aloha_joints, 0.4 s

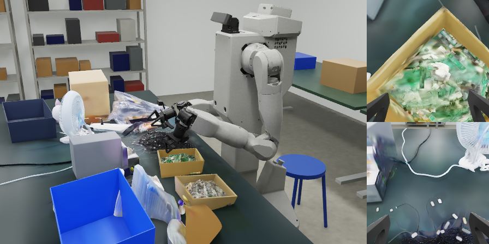R joints 30 -4 -4 127 -4 -25 1, 456 -255 159, 95 -1 -31, -1 -100 1, 89. L joints -5 6 -15 -121 -78 54 100, 426 60 119, 21 -35 -91, -84 -54 2, 89. Camera 966 1699 892, -32 -88 -34, -94 34 0
[-0.090, 0.103, -0.253, -2.107, -1.358, 0.941, 1.743, 0.99, 0.519, -0.062, -0.066, 2.215, -0.068, -0.440, 0.012, 0.99]

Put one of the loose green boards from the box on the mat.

[-0.075, 0.137, -0.265, -2.100, -1.345, 0.949, 1.741, 0.99, 0.516, -0.061, -0.064, 2.217, -0.067, -0.446, 0.011, 0.99]
